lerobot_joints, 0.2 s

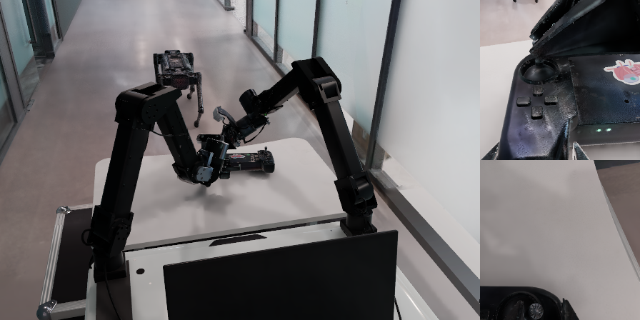R joints 15 124 87 -17 -51 -45, 442 -23 54, 8 84 -53, 98 -15 -9, 22. L joints -53 115 45 42 -37 -16, 358 2 34, 89 -20 -42, -23 -97 -1, 40. Camera -804 206 722, 84 -21 -49, -24 -97 0
{"right_j1.pos": 15.4, "right_j2.pos": 123.8, "right_j3.pos": 86.9, "right_j4.pos": -17.3, "right_j5.pos": -50.6, "right_j6.pos": -45.1, "right_grip.pos": 25, "left_j1.pos": -53.0, "left_j2.pos": 114.8, "left_j3.pos": 44.9, "left_j4.pos": 42.0, "left_j5.pos": -36.5, "left_j6.pos": -15.7, "left_grip.pos": 46}

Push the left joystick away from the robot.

{"right_j1.pos": 15.8, "right_j2.pos": 122.6, "right_j3.pos": 84.7, "right_j4.pos": -15.3, "right_j5.pos": -50.3, "right_j6.pos": -44.3, "right_grip.pos": 25, "left_j1.pos": -53.0, "left_j2.pos": 114.8, "left_j3.pos": 44.9, "left_j4.pos": 41.9, "left_j5.pos": -36.5, "left_j6.pos": -15.7, "left_grip.pos": 32}
